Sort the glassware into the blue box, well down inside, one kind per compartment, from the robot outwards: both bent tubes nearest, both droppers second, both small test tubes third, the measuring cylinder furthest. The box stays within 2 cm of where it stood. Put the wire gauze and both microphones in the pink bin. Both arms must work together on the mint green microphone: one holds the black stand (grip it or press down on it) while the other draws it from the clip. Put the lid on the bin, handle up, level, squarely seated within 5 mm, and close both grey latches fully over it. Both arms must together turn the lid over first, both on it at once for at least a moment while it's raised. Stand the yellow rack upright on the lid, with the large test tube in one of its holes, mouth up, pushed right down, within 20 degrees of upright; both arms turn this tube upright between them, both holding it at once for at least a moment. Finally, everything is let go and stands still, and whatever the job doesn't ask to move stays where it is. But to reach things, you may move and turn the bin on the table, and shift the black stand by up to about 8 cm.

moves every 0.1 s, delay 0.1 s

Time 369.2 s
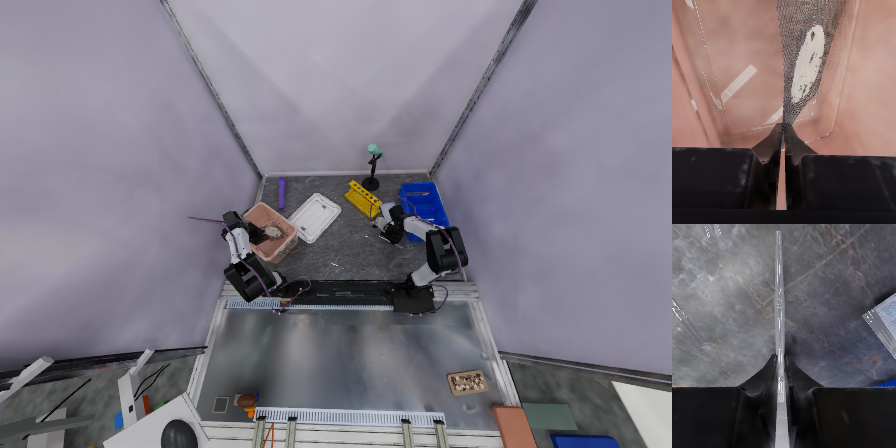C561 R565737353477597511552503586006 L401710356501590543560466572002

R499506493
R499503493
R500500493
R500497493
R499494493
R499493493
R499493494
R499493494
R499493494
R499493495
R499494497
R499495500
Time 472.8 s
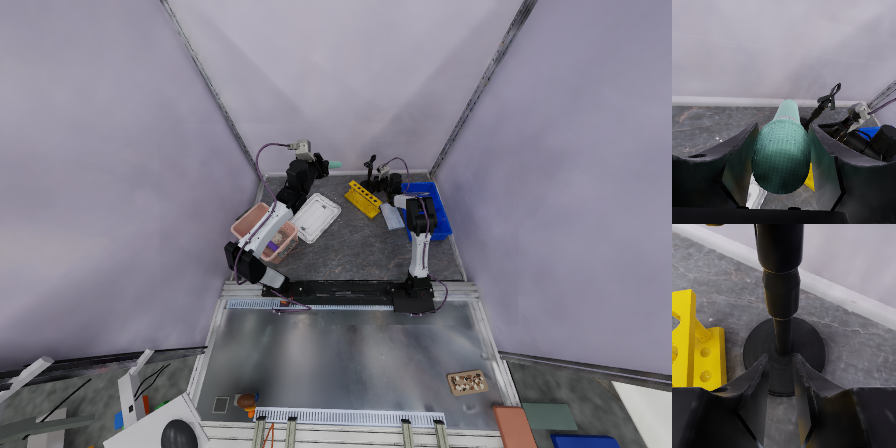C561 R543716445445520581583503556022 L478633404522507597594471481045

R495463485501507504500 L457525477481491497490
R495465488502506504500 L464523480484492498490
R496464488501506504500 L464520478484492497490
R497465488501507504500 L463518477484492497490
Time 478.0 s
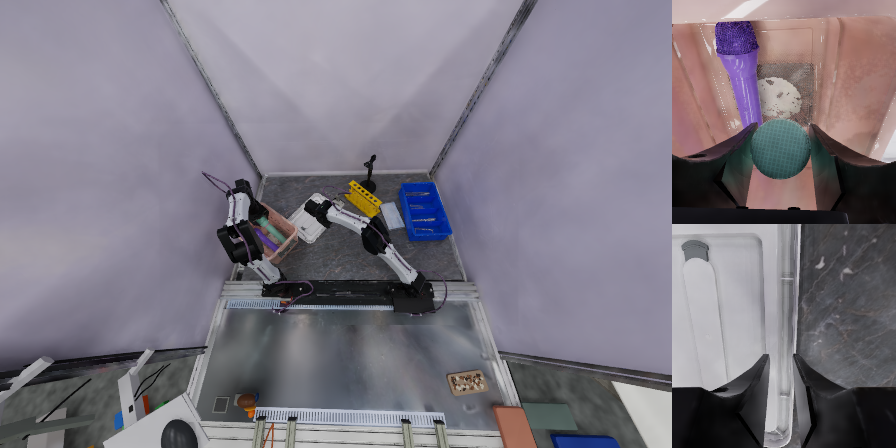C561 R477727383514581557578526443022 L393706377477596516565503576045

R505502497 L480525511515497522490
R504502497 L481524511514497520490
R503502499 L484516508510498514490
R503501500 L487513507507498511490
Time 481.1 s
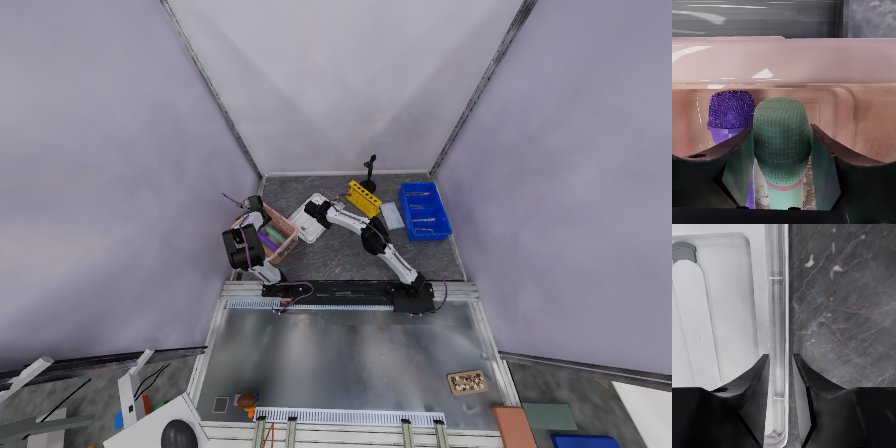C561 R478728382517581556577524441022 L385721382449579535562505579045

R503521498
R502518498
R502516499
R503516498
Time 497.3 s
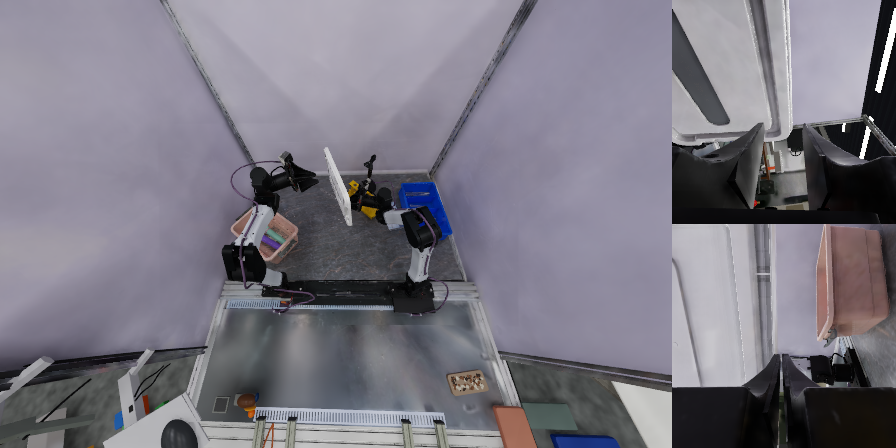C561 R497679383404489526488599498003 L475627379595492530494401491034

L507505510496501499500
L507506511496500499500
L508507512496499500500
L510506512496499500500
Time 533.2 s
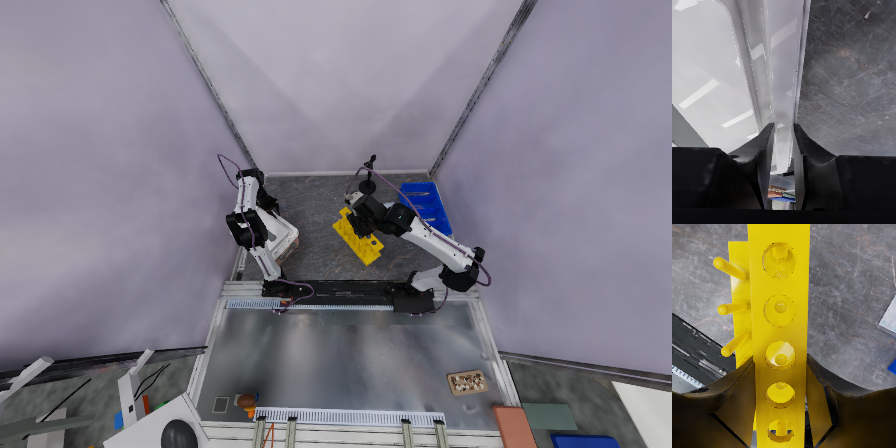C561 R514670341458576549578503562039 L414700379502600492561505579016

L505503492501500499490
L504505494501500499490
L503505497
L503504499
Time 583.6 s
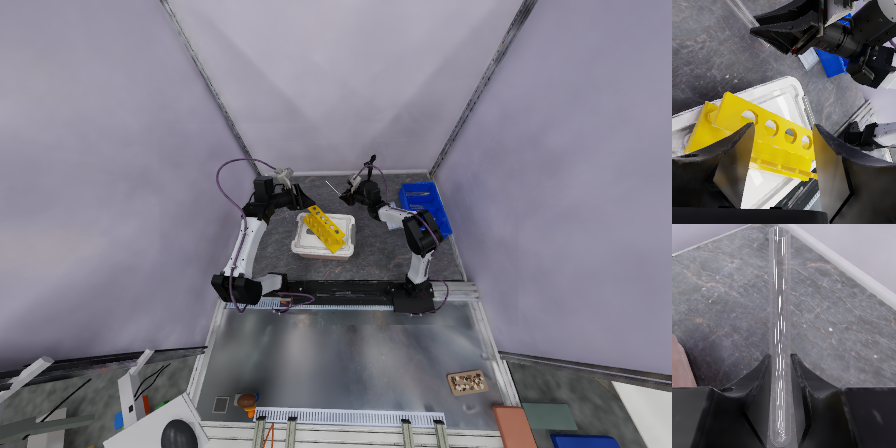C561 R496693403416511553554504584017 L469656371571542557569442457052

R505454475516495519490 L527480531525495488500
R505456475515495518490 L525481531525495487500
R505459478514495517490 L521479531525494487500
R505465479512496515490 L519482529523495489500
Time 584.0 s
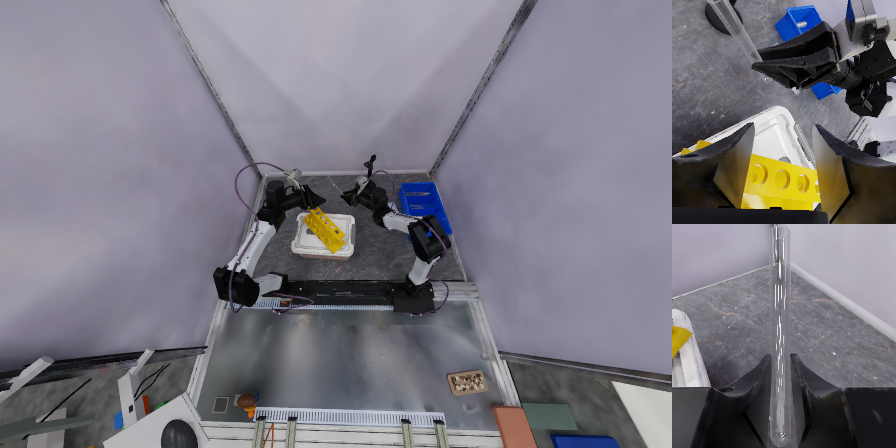C561 R498682397415493552552502586017 L478657376574525562563443447052

R504470482511496512490 L517484526518495491500
R503476485509497510490 L514483523516495492500
R502480487508497508490 L510482520513495493500
R502485489506497507490 L507485517511495494500
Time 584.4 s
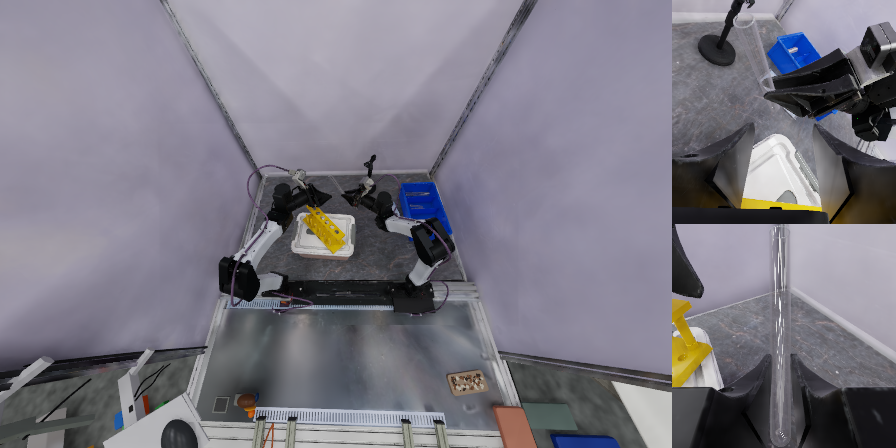C561 R499675392415480549550501587017 L484657381576512564559445441052

R502489490505498506490 L506488516509495495500
R501492492505498505490 L503491513507495497500
R502493492504498505490 L503492512506496497500
R501492492504498505490 L503492512505496498500
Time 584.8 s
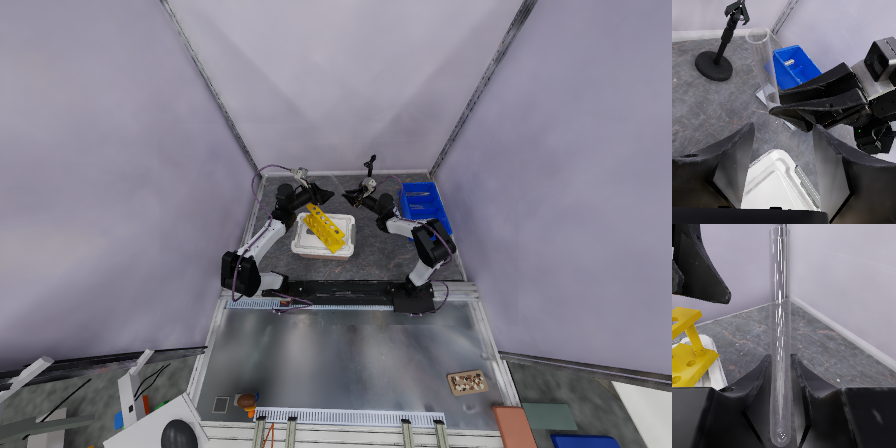C561 R499672391416476548549500587017 L487655383575506565558446438052

R502493491504498504490 L504492513504496498500
R501493492504498504490 L503492512504496498500
R501494493504498503490 L501489510505496498500
R500496495503498503490 L499485509506496498500
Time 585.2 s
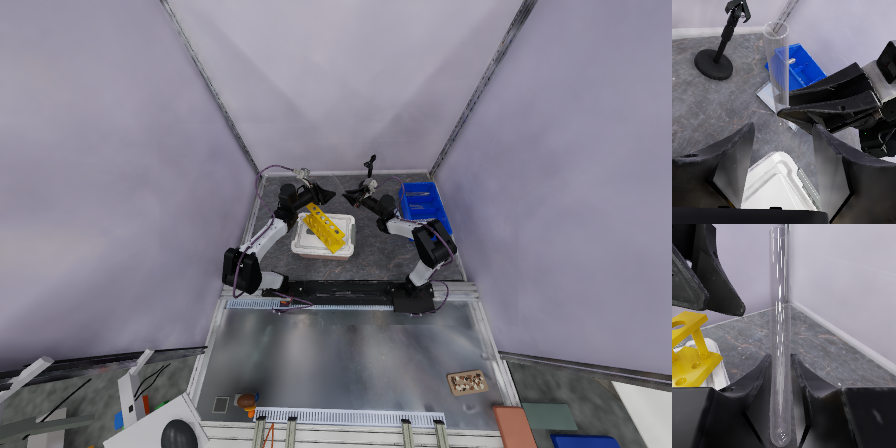C561 R500670389416473547549500587017 L488658385575507565558446439052

R500499495503498502490 L499483508506496498500
R500500495502498502490 L499484507506496498500
R500500495502498502490 L499484507506496498500
R500500497 L499485507505497498500
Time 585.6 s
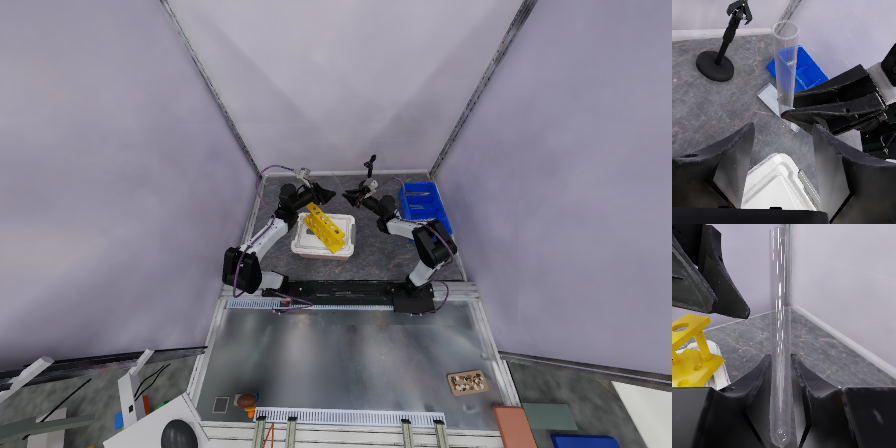C561 R500669389416472546548499588018 L488657385575506566559446439052

L499487505504498498500
L499490504503499499500
R500504501 L499494502
R500506502 L500498501
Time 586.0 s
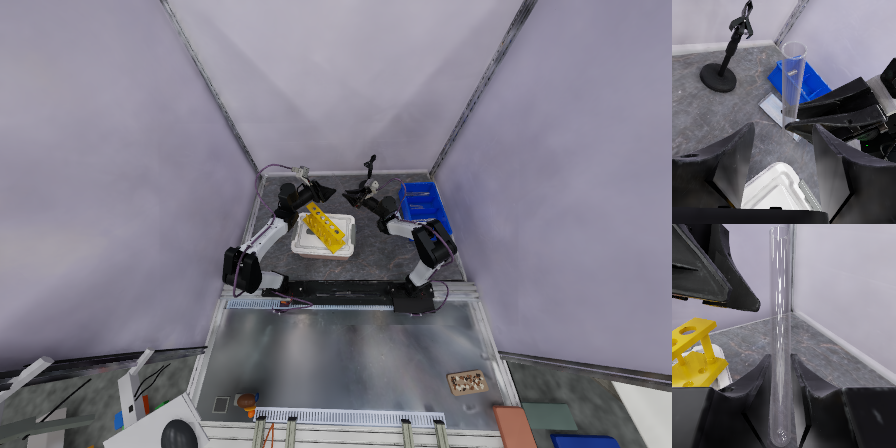C561 R500667388416469544547498588018 L488654387573503568559448438052

R499507502
R499507502
R499506502
R499506502
R500504502
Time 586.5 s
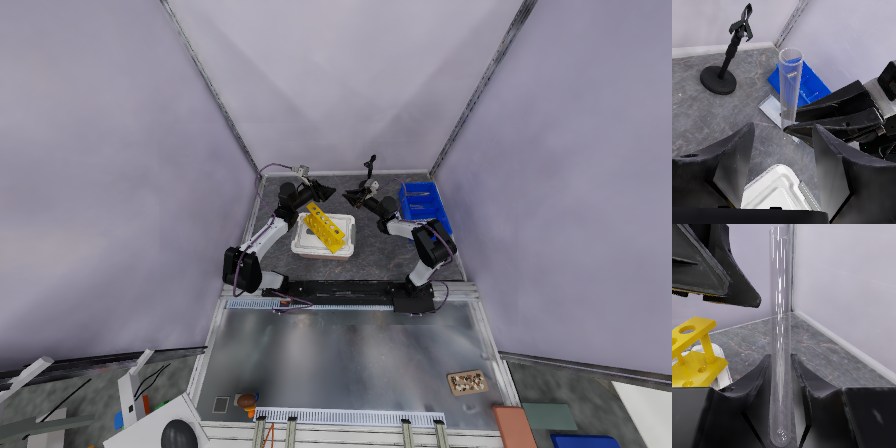C561 R500668388416469544547498588018 L488653387573502568559448438052

R500503501
R500502501
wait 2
L506498503
L512496508
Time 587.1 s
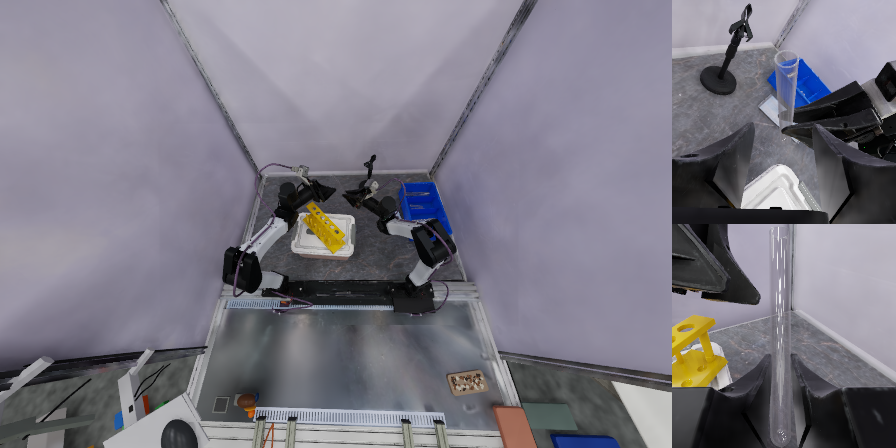C561 R500669388416469544547499588018 L488653387573502568559448438052

L517495512
L519498514
L517502515
L516504515
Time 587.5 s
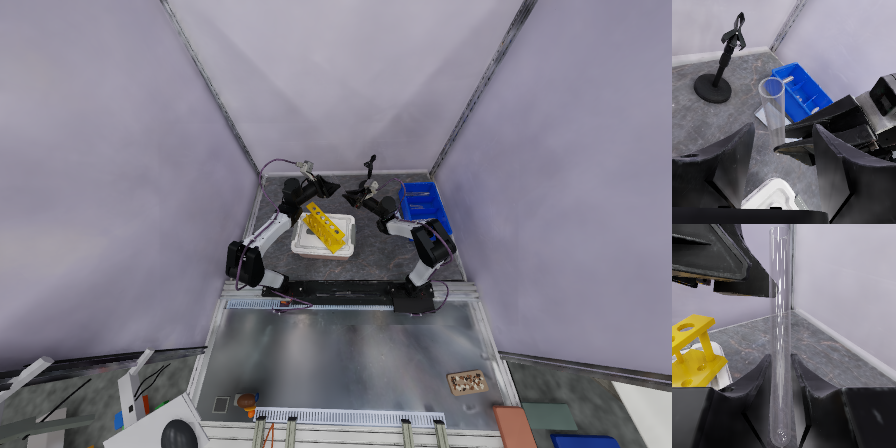C561 R500669388416470544547499588018 L493651390574501567558449436052

L512504512
L509504509
L504503505
L501502503
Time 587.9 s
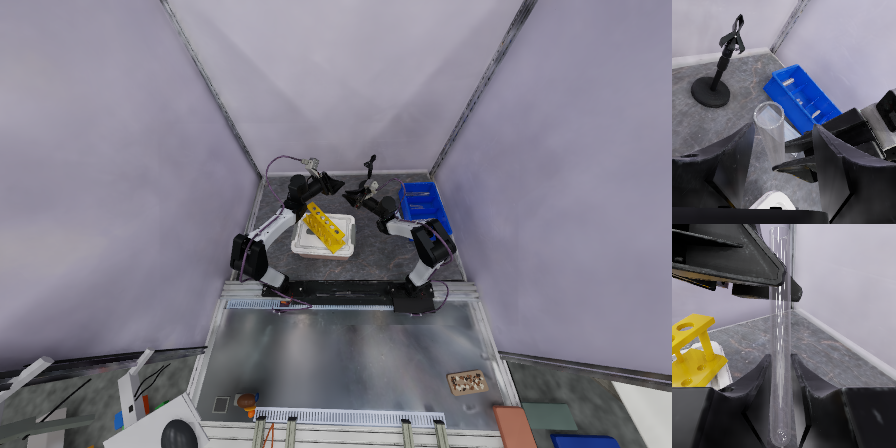C561 R500669388416470545547499588018 L498651394574502567558448437052

L500503501
L500503501
L500503501499499500460
L500503501499499500460
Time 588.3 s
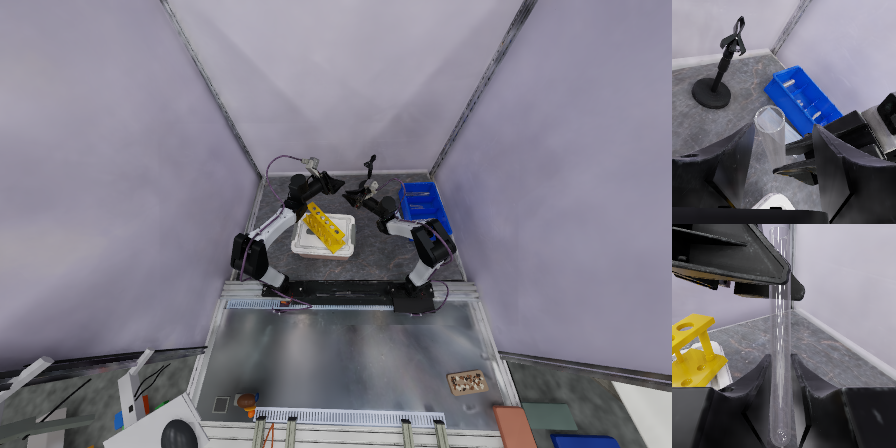C561 R500669388416470545547499588018 L498651395574502568559448437046

L501503500499499500461
L503501497499502500484
L503501497499502500485
L503501497499502500485
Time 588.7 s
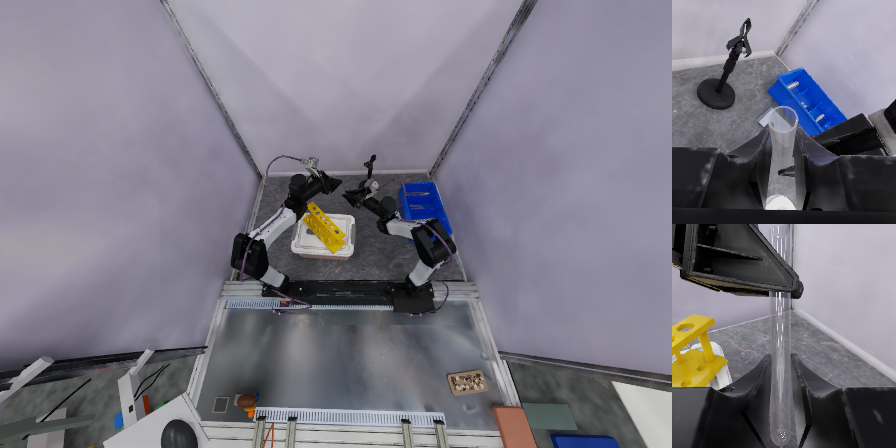C561 R500669388416470544547499588018 L497651396572502570560448439017

L503501497
L502501497
R500500500500501500519 L502501497
R500500500500500500519 L502501497
R500500500500500500518 L502501497
hold
L495498504
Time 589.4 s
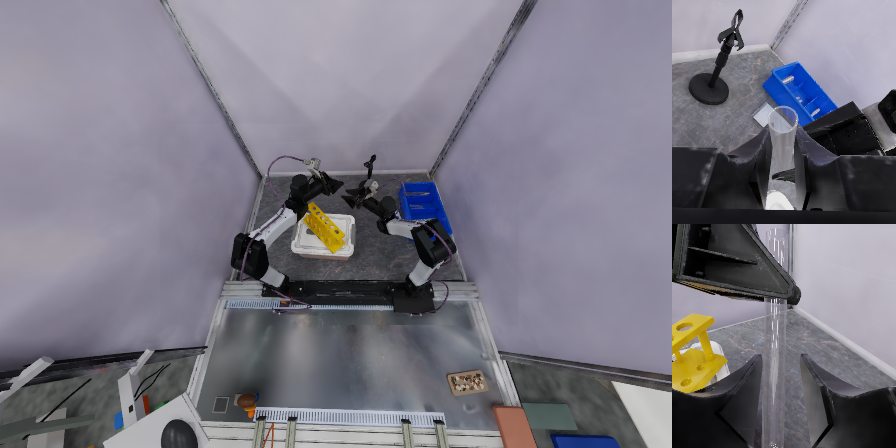C561 R500669388416470545547499588035 L499652394574503567558447438017

L496498504
L497498503
R507493495 L497498503
R514488492 L497498503
R522481486 L497498503
R528472479 L497498503
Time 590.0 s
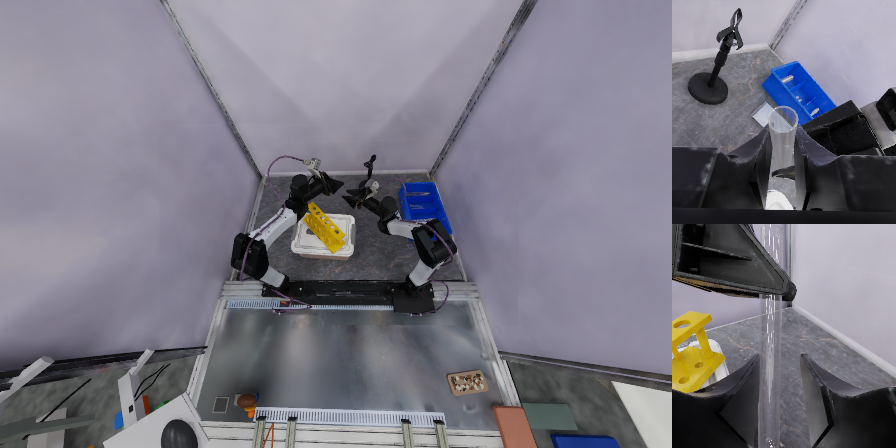C561 R502670388416471546548500588036 L499652394574503567558447438017

R528468478 L489493506502498501490
R524472480 L481488509502498502490
R514484483499497499500 L481475501505498506490
R507496486497496498500 L487466490506500509490
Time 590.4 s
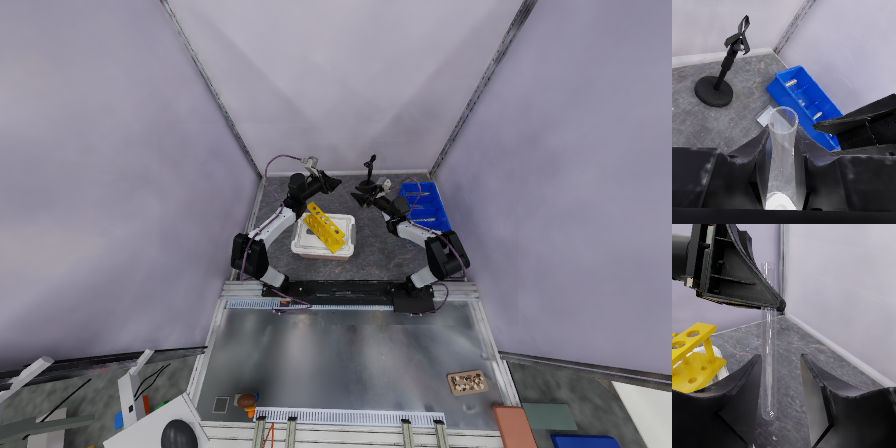C561 R511660384418468547551497586036 L495650396572503569560448439017

R503500488497496498500 L495461478507502512490
R501501490497496499500 L496456470507502514490
R501500491498497500500 L496455468508501515490
R500498492 L496459467506500516490
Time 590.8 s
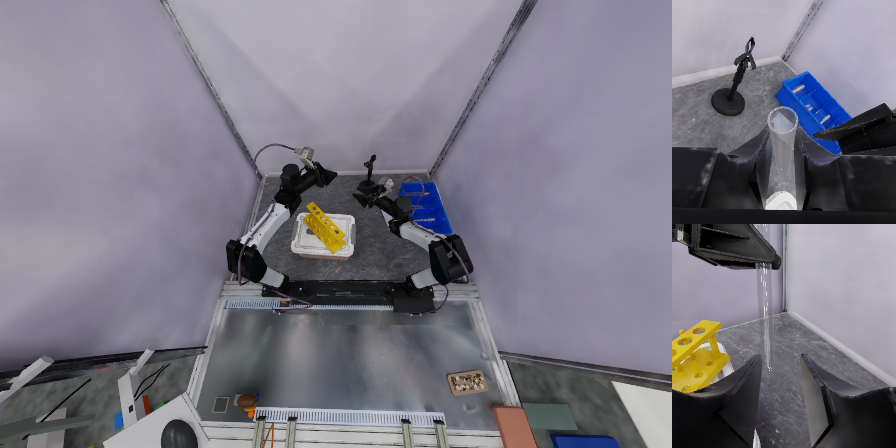C561 R512660383417470547549498587036 L493637394571503570564458436017

R500497492 L496479476503500513490
R500496492 L493490472502499514490
R500496492 L492496466502498516490
R500496493 L492493461503498517490
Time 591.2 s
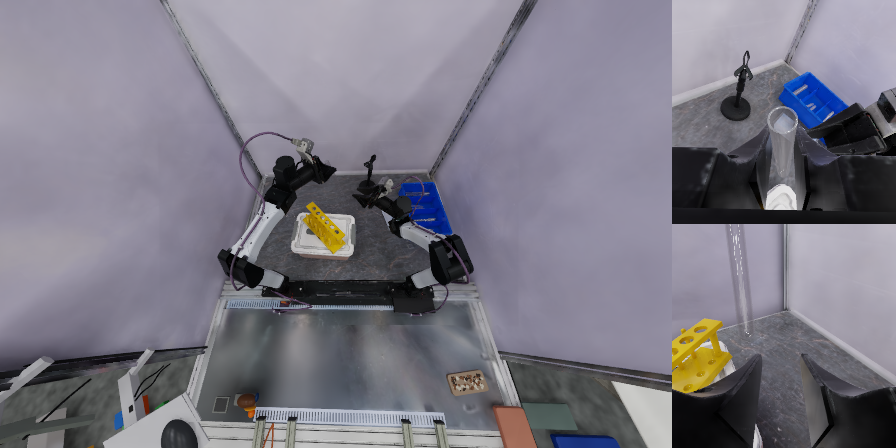C561 R512660382417470546549499587036 L492627387571506570568469434017

R500498495 L490488453507499516490
R500500498 L486492450508498516490
L484503450507498516490
L486514454506498516490
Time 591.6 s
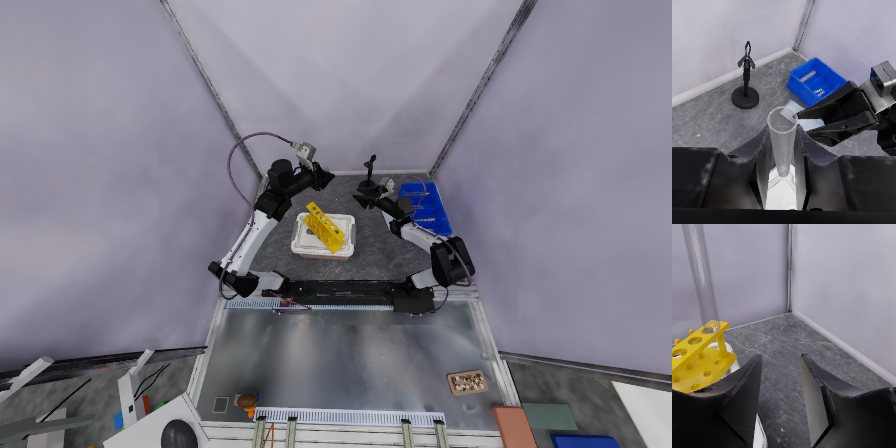C561 R512659381416470545547499588036 L491621374570510571571482432017

L487524462504497515490
L489533471501497515490
L493532482499497513490
L494529487499497512490
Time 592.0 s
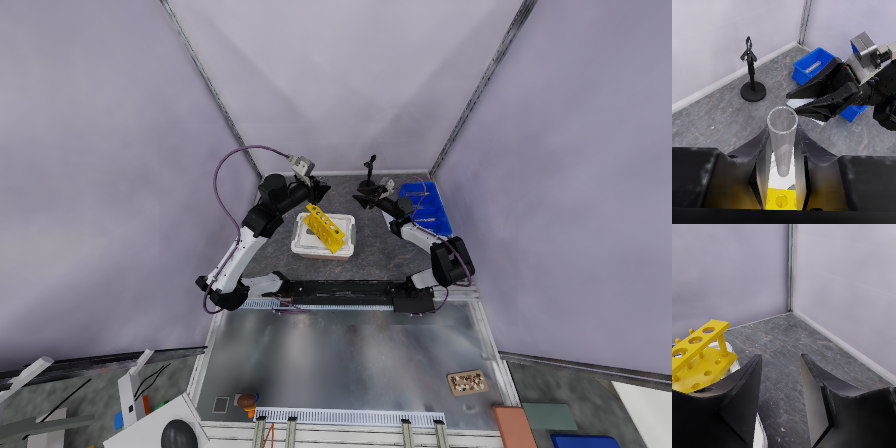C561 R512659381416470545547499588036 L488621361569511572573494432017

L495527489500497510490
L495526488500498509490
L494522488500498508490
L494519489500499507490
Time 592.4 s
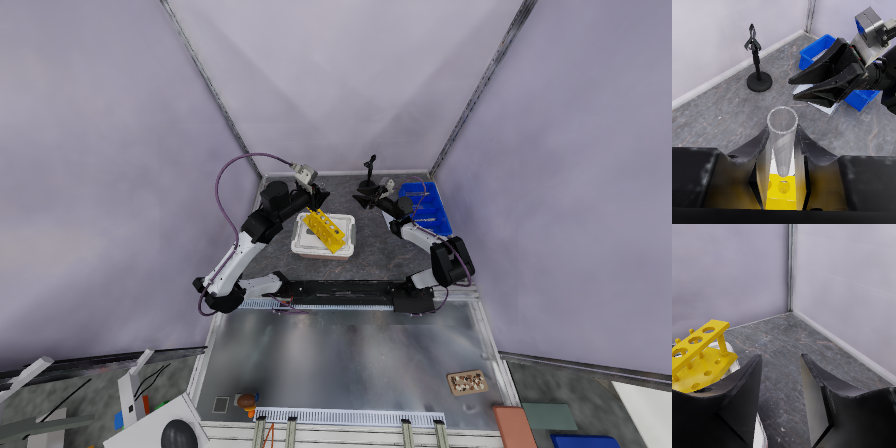C561 R512659381416470545547499588036 L488625357566514573574500433017

L496518493500499506490
L498522495499500506490
L499524497498500505490
L500524497498500505490
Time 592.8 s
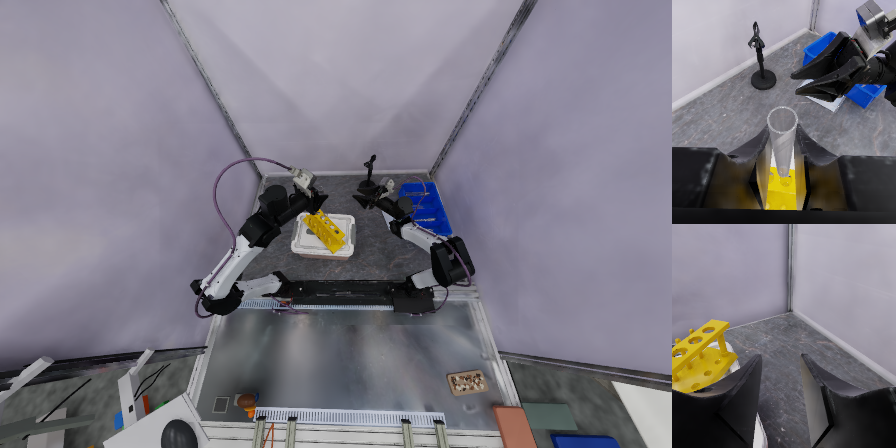C561 R512659381416470545547499588036 L487626355565514574575502434017

L501520497499500504490
L501514497500501503490
L501511497
L501509498
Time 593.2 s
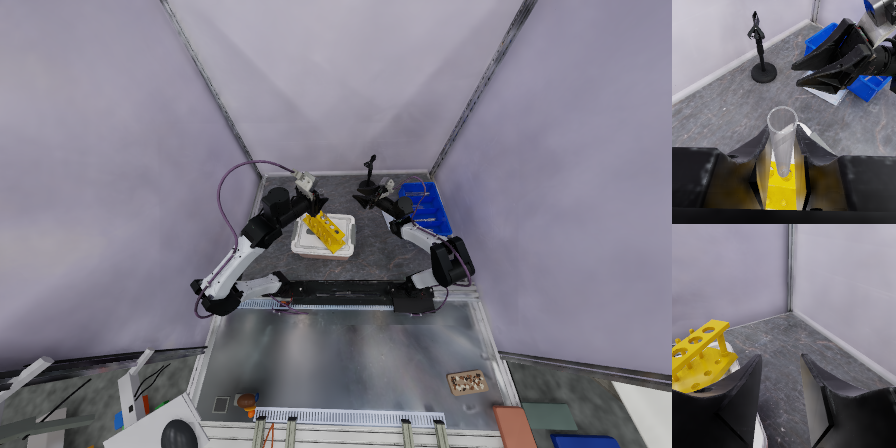C561 R512659381416470545547499588036 L487630355565517574575503434017

L501509497
L501509497
L501507498
L501502499
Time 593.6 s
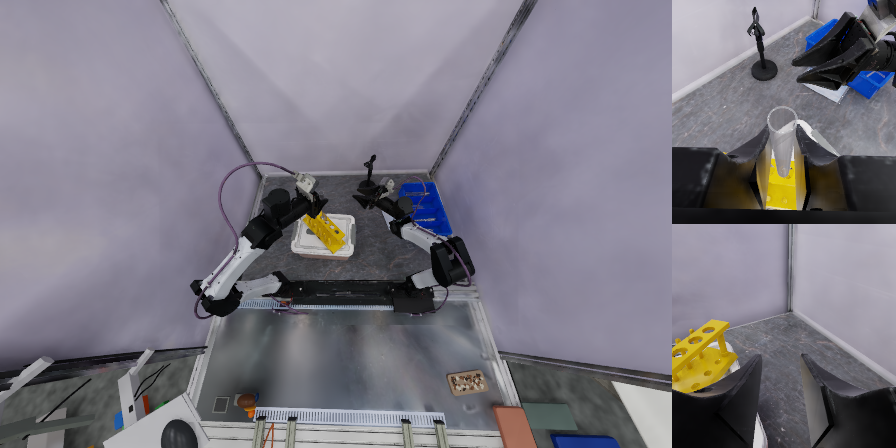C561 R512659381416470545547499588036 L486632355565518574575504434017

hold
hold
hold
hold
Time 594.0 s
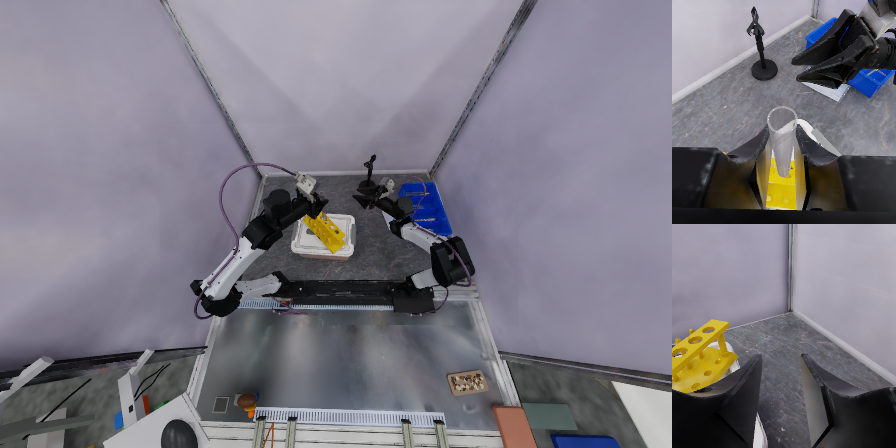C561 R512659381416470545547499588036 L487632355565518574575505433017

hold
L502500498499500498490
L503500497499500497490
L503504497499500497490
L501506499499499497490
L500508501498498498490
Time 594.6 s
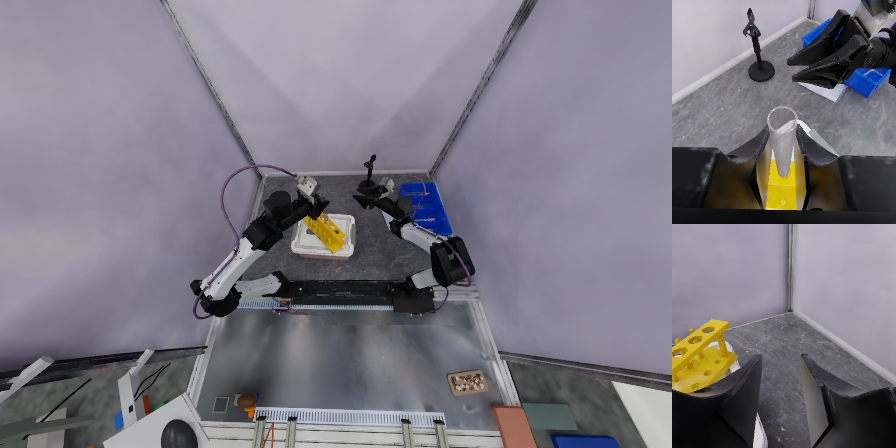C561 R512659381416470545547499588036 L488633354566517573574504432017

L499508502498498498490
L500508502499498498490
L500510501
L499511501
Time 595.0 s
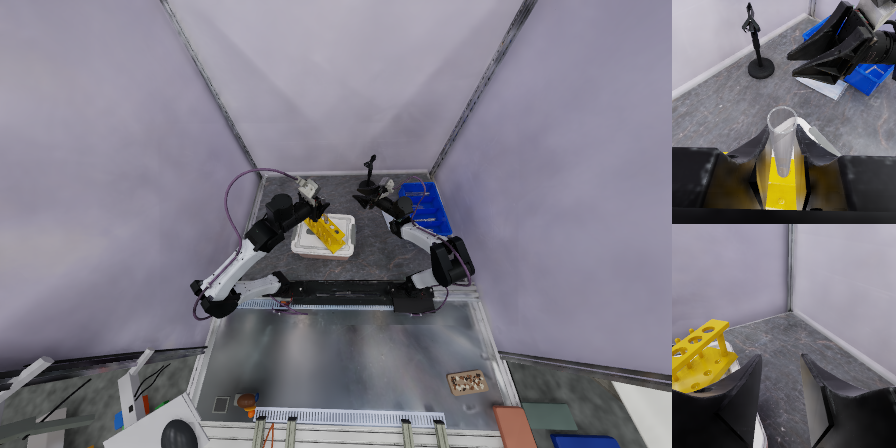C561 R512659381416470545547499588036 L488636354566518573574504433017

L500512501
L499518501
L500524502
L500527502
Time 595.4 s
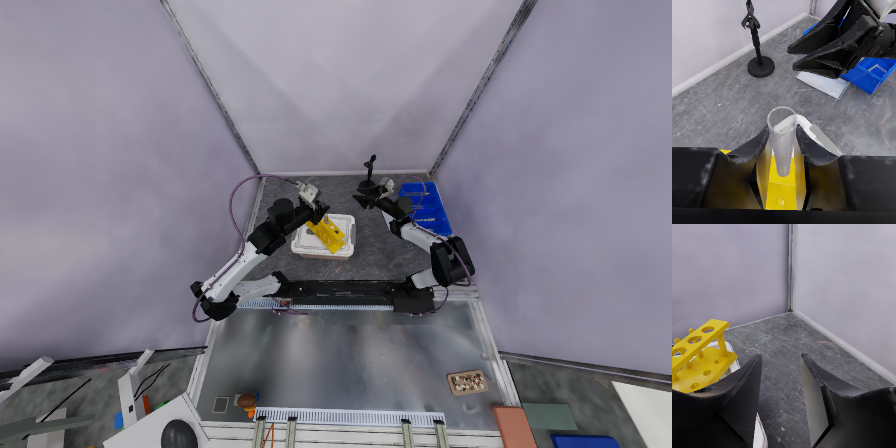C561 R512659381416470545547499588036 L487641354566517574574504433017

L500524502
L500516502499499497490
L500511502500499497490
L501508502500499497490
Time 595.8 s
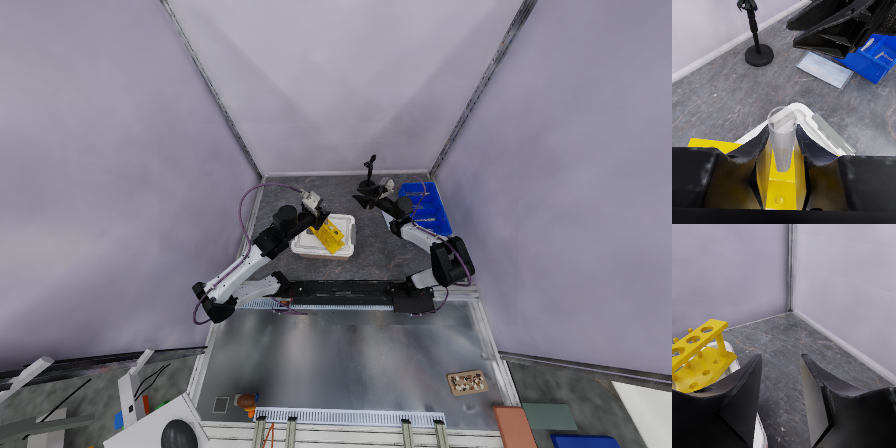C561 R512659381416470545547499588036 L487650353565519573574504433017

L501508501500499497490
L501508502
L500506502500499497490
L500506502
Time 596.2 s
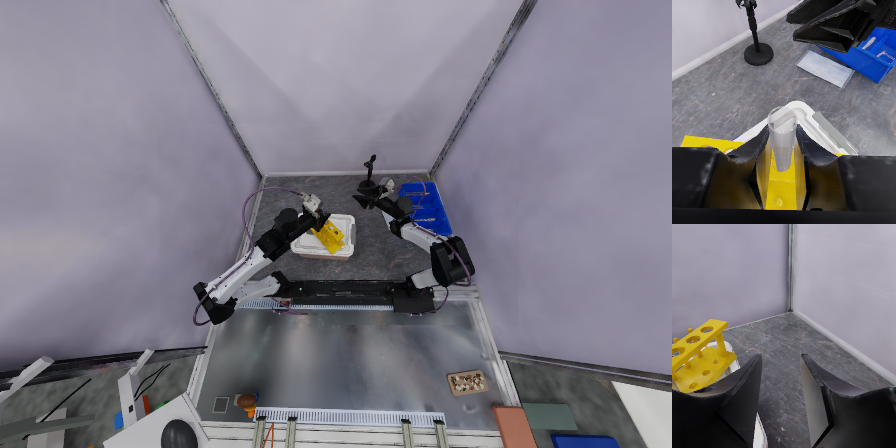C561 R512659381416470545547499588036 L488654354566518573574504433017

L500503501
L500503501
L500504501
L500506501
